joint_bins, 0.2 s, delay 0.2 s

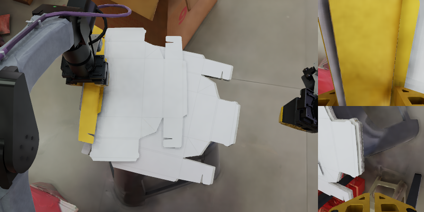R joints -16 110 79 -65 -29 -11, 337 -246 89, 5 49 -87, -11 -86 -49, 0. L joints -3 127 95 -59 0 -8, 412 211 24, -2 0 -100, 9 -100 0, 41. Camera 118 7 700, 34 4 -94, 10 -99 0

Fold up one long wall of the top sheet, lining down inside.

128 128 128 128 128 128 0 127 129 129 128 128 127 24
